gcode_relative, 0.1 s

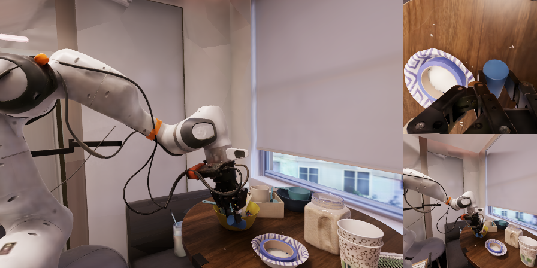R 486 -39 102, 11 -22 -97, -25 94 -24, 29. Camera 132 -539 392, 45 89 -6, 89 -45 -1

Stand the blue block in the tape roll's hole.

G91 G1 X5.7 Y-7.1 Z2.7 A-2.4 B4.5 C3.2 S0.3
